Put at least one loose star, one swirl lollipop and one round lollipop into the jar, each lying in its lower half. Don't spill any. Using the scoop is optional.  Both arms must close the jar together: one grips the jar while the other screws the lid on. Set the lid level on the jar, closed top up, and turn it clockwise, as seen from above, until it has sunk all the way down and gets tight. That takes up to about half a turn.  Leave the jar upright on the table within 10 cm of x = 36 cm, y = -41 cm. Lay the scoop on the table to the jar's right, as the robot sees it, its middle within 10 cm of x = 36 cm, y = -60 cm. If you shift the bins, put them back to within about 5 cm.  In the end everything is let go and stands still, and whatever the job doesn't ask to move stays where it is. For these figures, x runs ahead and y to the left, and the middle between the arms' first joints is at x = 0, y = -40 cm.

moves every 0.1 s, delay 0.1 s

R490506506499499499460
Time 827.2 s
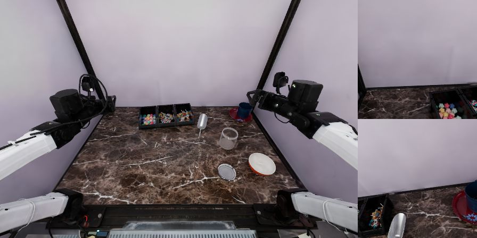C540 R585582390481523595595528512094 L414584390506511599600497494095

R481513511498498497460
R470519517497497496460
R467520521498498495460
R468519523500500494461
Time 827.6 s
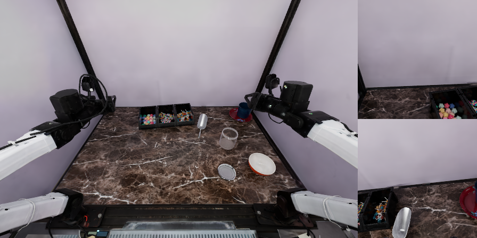C540 R578587393476528593595527516042 L414584390506511599600497494095

R470516523501501494478
R471510523503501494500
R471510524503501494500
R479502520504501495500
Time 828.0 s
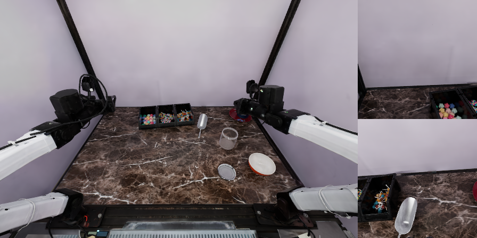C540 R566598399474536590596523518012 L414584390506511599600497494095

R477497521505501495500
R475491523507500496500
R468491527507499496500
R474490523507500496500
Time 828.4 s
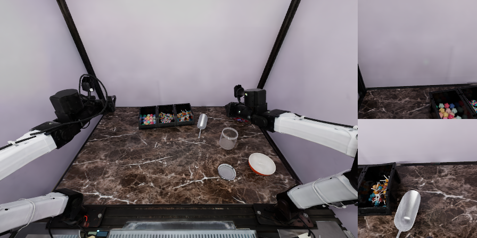C540 R557607404474542587596518520012 L414584390506511599600497494095

R474491523506500496500
R472490523506500496500
R467492527506499496500
R472493523506500497500
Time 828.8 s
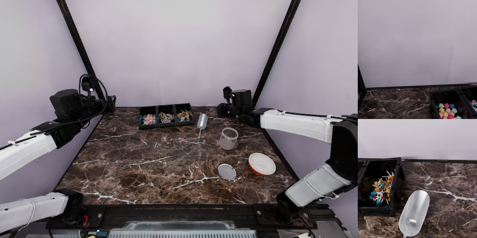C540 R549612408474544586597514522012 L414584390506511599600497494095

R472496522505500496500
R471495524505500496500
R465495528505499496500
R471494523505499497500
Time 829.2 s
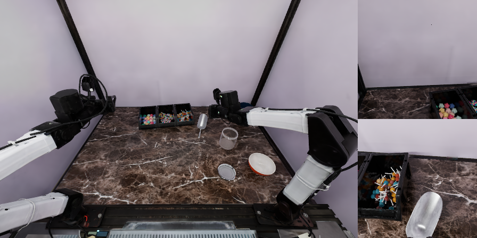C540 R539618415474548584596510525012 L414584390506511599600497494095

R472498521504499496500
R471498522504499496500
R465500526504498495500
R471500521503499496500
